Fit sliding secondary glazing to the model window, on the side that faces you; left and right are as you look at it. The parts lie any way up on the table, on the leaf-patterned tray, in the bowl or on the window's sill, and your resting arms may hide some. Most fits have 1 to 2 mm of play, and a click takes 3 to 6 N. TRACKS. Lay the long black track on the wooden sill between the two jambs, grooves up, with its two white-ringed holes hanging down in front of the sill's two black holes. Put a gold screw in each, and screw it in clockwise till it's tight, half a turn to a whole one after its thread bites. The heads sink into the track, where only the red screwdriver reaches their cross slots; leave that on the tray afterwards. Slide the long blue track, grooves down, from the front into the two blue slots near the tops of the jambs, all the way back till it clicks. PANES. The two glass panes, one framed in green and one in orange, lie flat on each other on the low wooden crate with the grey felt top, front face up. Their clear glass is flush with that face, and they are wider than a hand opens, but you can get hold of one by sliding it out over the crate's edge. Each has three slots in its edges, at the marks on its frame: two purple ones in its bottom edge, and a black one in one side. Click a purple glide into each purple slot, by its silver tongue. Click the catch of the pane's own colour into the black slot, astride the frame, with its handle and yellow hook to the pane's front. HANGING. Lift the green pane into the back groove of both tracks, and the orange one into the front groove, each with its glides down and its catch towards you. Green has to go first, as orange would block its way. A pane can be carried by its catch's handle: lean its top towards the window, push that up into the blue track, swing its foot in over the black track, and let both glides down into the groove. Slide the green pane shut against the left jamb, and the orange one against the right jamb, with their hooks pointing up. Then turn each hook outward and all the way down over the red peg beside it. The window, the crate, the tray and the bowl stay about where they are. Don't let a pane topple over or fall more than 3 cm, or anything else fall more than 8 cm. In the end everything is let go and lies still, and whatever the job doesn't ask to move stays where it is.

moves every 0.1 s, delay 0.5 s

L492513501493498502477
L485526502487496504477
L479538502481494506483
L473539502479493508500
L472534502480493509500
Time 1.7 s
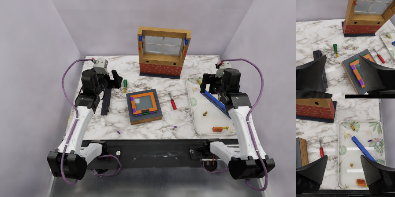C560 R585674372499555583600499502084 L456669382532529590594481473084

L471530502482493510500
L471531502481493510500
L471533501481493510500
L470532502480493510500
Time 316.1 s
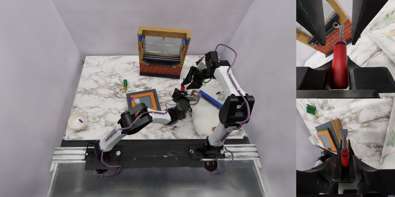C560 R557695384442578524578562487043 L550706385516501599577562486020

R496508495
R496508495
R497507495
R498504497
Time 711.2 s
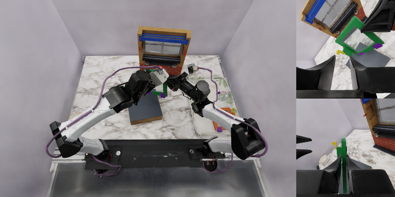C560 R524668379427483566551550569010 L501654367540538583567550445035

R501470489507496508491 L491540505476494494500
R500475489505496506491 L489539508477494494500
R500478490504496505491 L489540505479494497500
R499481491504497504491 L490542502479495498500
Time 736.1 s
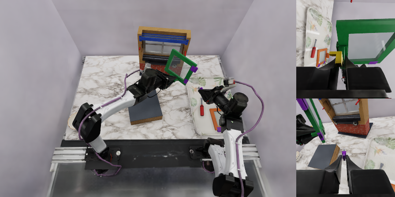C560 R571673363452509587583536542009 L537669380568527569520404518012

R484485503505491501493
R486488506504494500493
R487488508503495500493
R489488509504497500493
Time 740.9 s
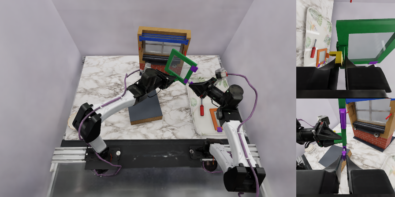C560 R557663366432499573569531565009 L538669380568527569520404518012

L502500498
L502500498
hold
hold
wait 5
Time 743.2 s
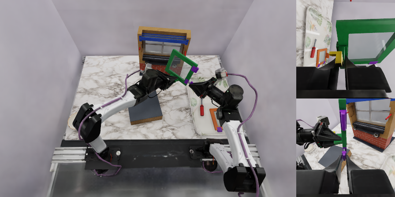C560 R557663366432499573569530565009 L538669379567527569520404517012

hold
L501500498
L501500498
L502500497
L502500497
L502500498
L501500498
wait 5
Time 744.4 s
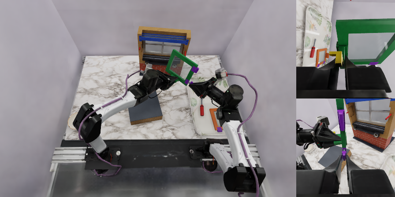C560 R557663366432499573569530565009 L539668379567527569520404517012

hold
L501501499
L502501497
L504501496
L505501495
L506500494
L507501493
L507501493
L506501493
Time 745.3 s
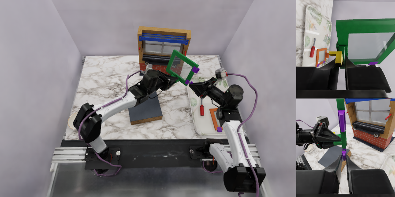C560 R557664366432499573569531565009 L539668378567527569520404517012

L506501493499503500490
L506501493499503500490
L506501493499503500490
L506501493499503499490
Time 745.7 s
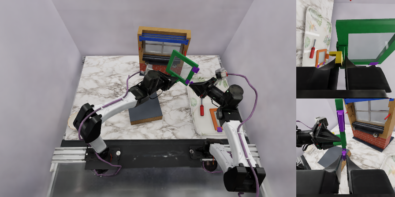C560 R557664366432499574570531565009 L539668378566526571520404517012

L506500493500503499490
L505500494500503500490
L504500496
L503500497
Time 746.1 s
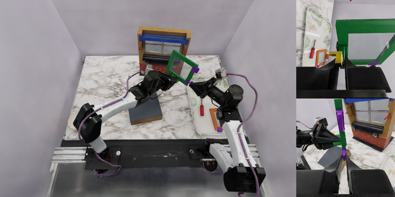C560 R557664366432499574570531564009 L539668378565527571520404518012

hold
hold
L502500499
L502500498
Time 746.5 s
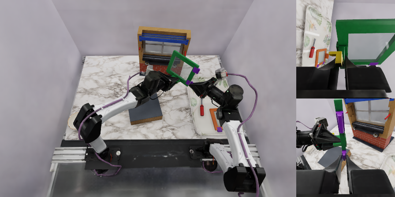C560 R557664366432499573570531565009 L540669377566527570520404518012

L503500498
L503500497
L503500497
L503500497
L503500497
L503500497
L503500497
L503500497
L503500497
L503500497
L503500497
L502500497
L503500497
L504500496
L504500495
L505500495
L504500495
L504500495
L504500495
L504500495
L504500495
L504500495
L504500495
L504500495
L504500495
L504500495
R501500499 L504500495
R502500499 L504500495
R502500499 L504500495
R502500499 L504500495
R501500499500501500514 L503500496
R501500500500501500508 L503500496
R501500500500501500507 L503500496
L494499507
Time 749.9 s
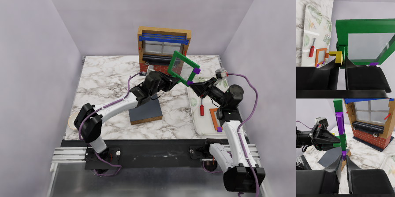C560 R558664366432499573570531565009 L541669377566527570520404518012

L485497519501493500490
R502500501 L483496522501492500490
R502500501 L487497517501493500490
R502501502 L492497509501495500490
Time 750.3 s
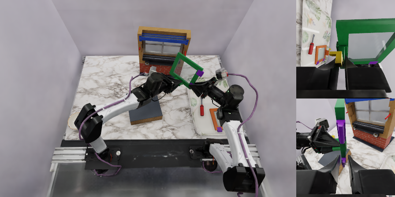C560 R557664366431499573569531566018 L545669371571527565521404517012

R502501502 L497497502501497500490
R502502500 L499496500
R503502499 L500496499
R503502497 L500497498
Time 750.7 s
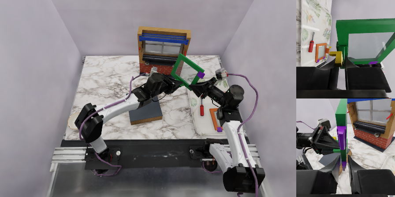C560 R557663365431499572569530566017 L544670373571528565521404518012

R504502496 L500497498
R502502496 L500497499
R502503497 L500497499
R500504498 L500497499
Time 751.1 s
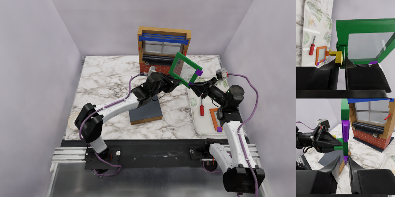C560 R558663366432499573570530565017 L543670375568528568521404518012

R500504498 L499497499
R500504498 L499498499
R500504498 L499498499
R500504498 L499498499
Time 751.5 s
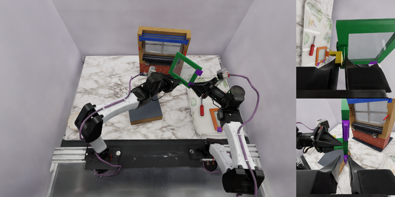C560 R558663365433498574570530564017 L543670375568528568521404518012

R499504498 L499498499
R499503499 L500498499
R500503499
R500503500
R501503500
R500503501
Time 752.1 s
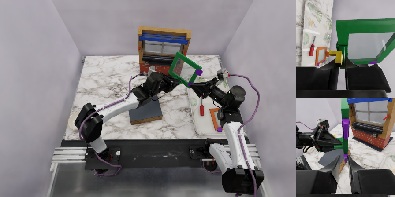C560 R559663365432499574570530565017 L543669375567527569521404518012

R500502501
hold
R500500501500500500483
R500500501500500500483
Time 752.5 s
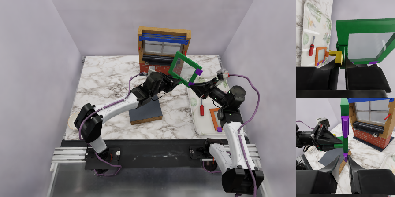C560 R558663365432499573569530565017 L543669375567527569521404518012

R500500500500500500491
R499500500500500500493
R499500500500500500493
R500500500500500500493
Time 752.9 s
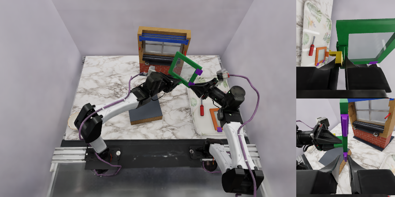C560 R558663365432499573570531565013 L543669375567527569521404518012

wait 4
L501501499
L502501498
L503500498
L503500497
L504501496
L505500495
L505500495
L505501496
L504501496
L504500496
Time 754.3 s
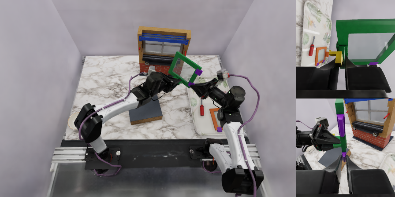C560 R559663365432499574570531565009 L543669375567527569521404518012

L504501496
L504501496
L504501497
L503501497
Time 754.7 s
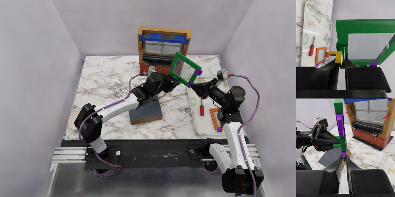C560 R559663365432499574570531564009 L543669375567527570521404518012

L503501497
L503501497
L503501497
L503501497
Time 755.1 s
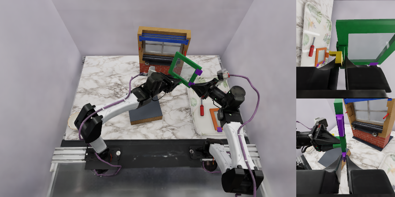C560 R559663365433499574570531564009 L543669375566527570521404517012

L503501497
L503501497
L503501497
L503501498
L503501498
L502501498
L502501498
L502501498
L502501498
L502501498
L502500498
R500500500500500500514 L502500498
R500500500500500500512 L502500498
R500500500500500500510 L502501498
L498500503
R505500495 L488500518501493500490
R511500490 L486499520501492500490
R521502480 L487499519501492500490
R528503472499500499500 L489500515501493500490
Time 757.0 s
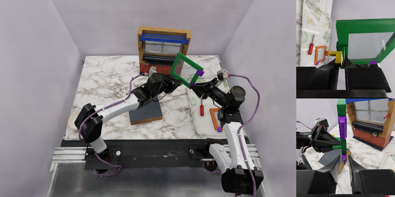C560 R559663365432499573570531565020 L545669371570527566521404517012

R526505473 L493499510501495500490
R527509484493501498540 L495499506501496500490
R527512494489501496540 L498500502
R524511500489501496529
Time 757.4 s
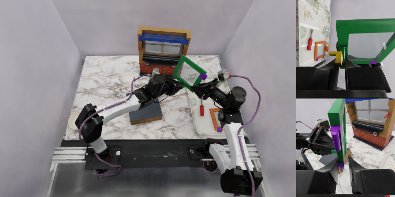C560 R560663363432499573570531565020 L547669370572527564521404517012

R529507508489505494500 L501501498
R530509513488507493500 L501501497
R525506511490506493500 L501501497
R524509514489509491500 L493504506503500508490
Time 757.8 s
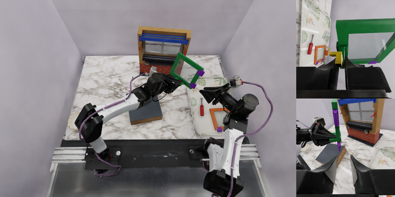C560 R572663358438500578575529559044 L544669373568527568520404517012

R521514514487510488500 L484506516506499515490
R514514512486511484500 L476508524509499523490
R509513511486510481500 L470510530511498527490
R500517506485510480500 L469515531512499531490
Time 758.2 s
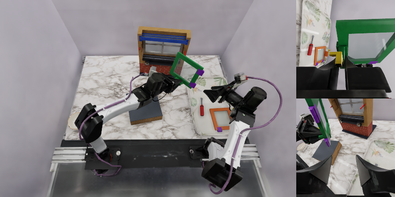C560 R581666361443512581580533551059 L544668374568526569520404517012

R498519503484510479500 L471523528511499533490
R496519501484511478500 L472528526510500535490
R496518500485511477500 L471529526509499535490
R497517500485512477500 L469527527509499535490
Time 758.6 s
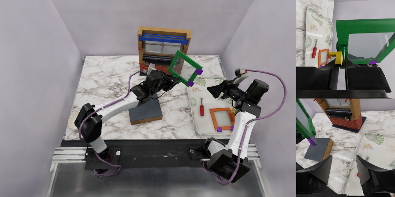C560 R587670367452528583587531539059 L541667378564528571528405512012

R498515501486512477500 L467523528510499534490
R504508502490512483500 L467522528510499534490
R510501501495510489500 L466521528510498534490
R513495501499509494500 L467520528510498534490
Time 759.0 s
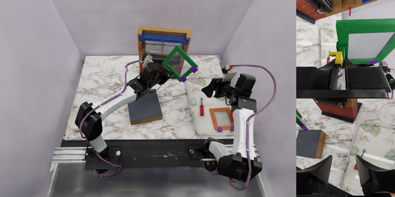C560 R582676368463549579593519532059 L533668387555533577549413502012

R510491502502506497500 L467519528510498534490
R506489503503504499500 L466518529510498533490
R503488503503503500500 L465517529510498533490
R502489502503502501500 L465516530510498533490
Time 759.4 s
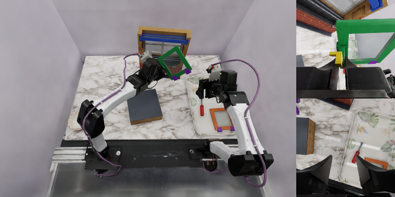C560 R577683367477566572596504527059 L525671395544537582570429494012

R501493501 L466513531511498532490
R500498500 L468509532512498531490
L470506533512498530490
L477503525510498523490
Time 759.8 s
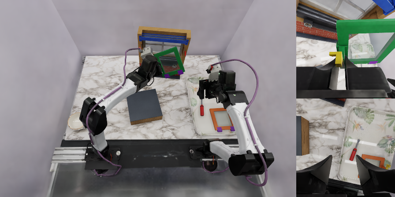C560 R579683367483568571597500523059 L517675403532538587587451489012

L483501525508499518490
L488500524507499513490
L490500525506499511490
L491501521504499508490
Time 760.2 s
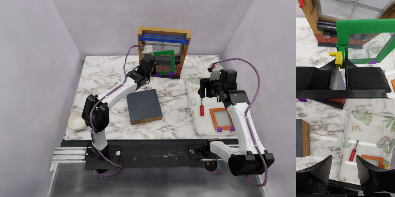C560 R580681368484567573598500521059 L509679411520537591597478488012

L493501518503499506490
L496500515502500504490
L498499514503500503490
L498500514502500503490
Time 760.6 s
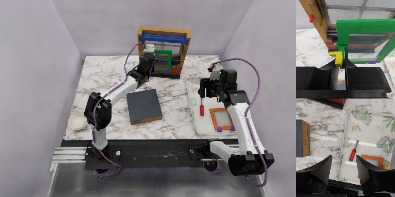C560 R580681368484566573598500521059 L505680418514533593599494487012

L498502514501500503490
L498502514
L498502512
L498503508
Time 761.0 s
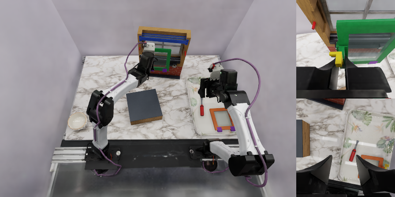C560 R580681368484566573598500521059 L503681422512531594599498488012

L498503505
L498504504
L498504504
L498504503
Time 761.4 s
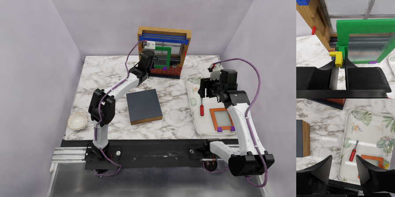C560 R580681368484566573598500521059 L504680426512529595599499488012

L498504502
L498504501
L500503500
L501503499
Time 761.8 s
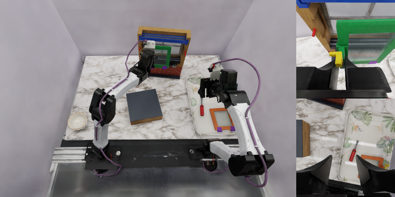C560 R580681368484566573598500521060 L504680427511528595599499488012

L501503499
L500502498
L500502499
hold
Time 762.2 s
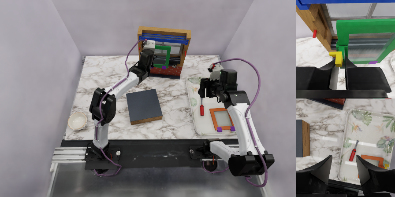C560 R580681368484566573598500521060 L503680428511528595599501488012

hold
hold
hold
L501499503
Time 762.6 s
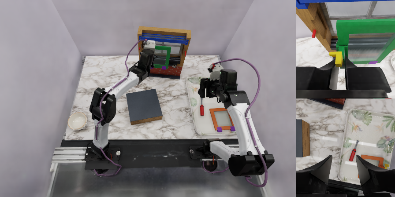C560 R580681368484566573598500521060 L503681428511529595599501488012

L501499506501500499490
L501499507
L500500508
L499498510500501499490
L499497509
L498497509
L499498508
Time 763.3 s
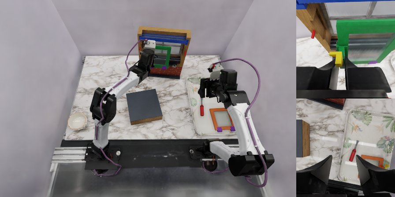C560 R580681368484566573598500521060 L504681428512530595599501487012

L500500508
L500501508
L499501508499501500490
L498501508
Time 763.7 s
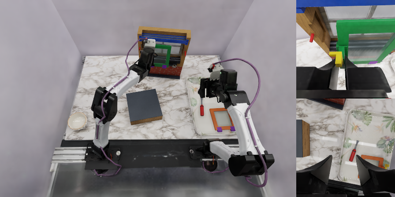C560 R580681368484566573598500521060 L504681431512529595599500487012

L498499508
L498499509
L499500508
L500500508500501499490
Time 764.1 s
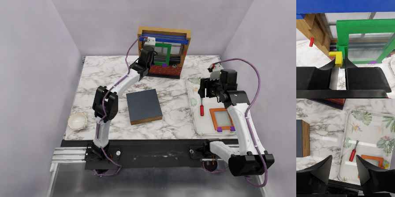C560 R580681368484566573598500521060 L504680433513529595599500486012

L499501508
L499500507
L499499509
L499499509499501500490
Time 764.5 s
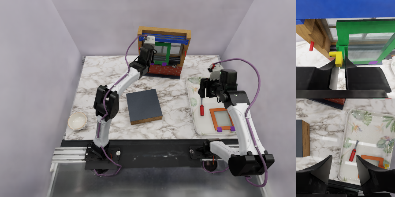C560 R580681368484566573598500521060 L504680436514530595599499486012

L499499508
L498500505
L498502502
L499502500
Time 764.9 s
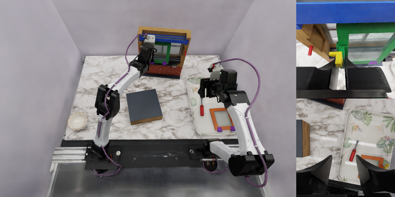C560 R580681368484566573598500521060 L504680438514530594599499485012

hold
hold
hold
hold
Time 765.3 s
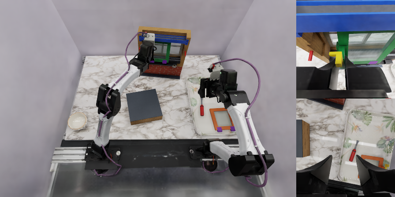C560 R580681368484566573598500521060 L504680440515530594599498485012

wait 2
L501498499
L503497498500501500490
L503497498
L503497498
L503498498
L503498498
L502498498
L502498498
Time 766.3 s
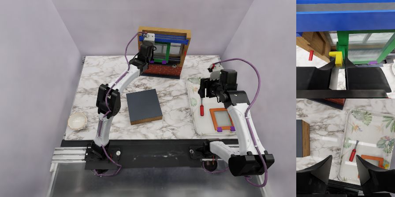C560 R580681368484566573598500521060 L504680440515531594599499485012

L502498498
L502498499
L502498499
L502498499
L502498499
L502498499
L501497500
L500498500
L500498500
hold
L500497500
L500494500
L500492500501500499490
L500491500
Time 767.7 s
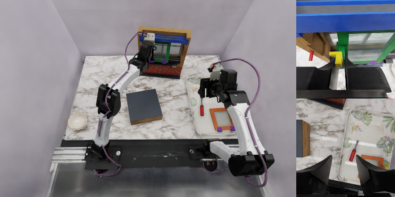C560 R580681368484566573598500521060 L504680440515531594599499484012

L500493500
L500491500
L500490500
L500489501
L501490502
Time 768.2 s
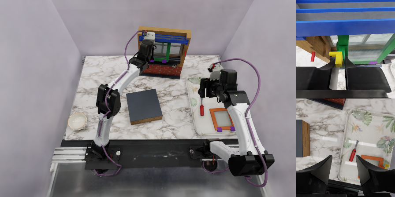C560 R580681368484566573598500521060 L504678440515530594599499484012

L502490503503500498490
L502490503504500498490
L502490503504500498490
L502490503504500498490
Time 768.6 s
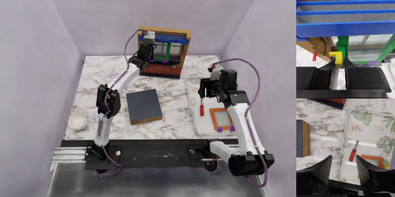C560 R580681368484566573598500521060 L504677439515532594599499484012

L502490503504500498490
L502490503504500498490
L502491503504500498490
L502491503504500498490
